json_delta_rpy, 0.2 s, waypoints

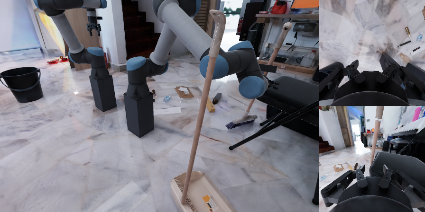R 232 -884 491, 97 10 -22, 10 -99 2, 59. L 155 534 588, -4 -1 -100, 33 -94 0, 85. Camera -615 -1039 770, 62 60 -49, 69 -72 0

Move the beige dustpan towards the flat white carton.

{"right": {"position": {"x": -58.9, "y": 7.5, "z": -12.0}, "rotation": {"roll": -1.7, "pitch": 10.5, "yaw": -13.8}}, "left": {"position": {"x": -88.3, "y": 31.8, "z": 0.0}, "rotation": {"roll": 0.0, "pitch": 0.0, "yaw": 16.5}}}
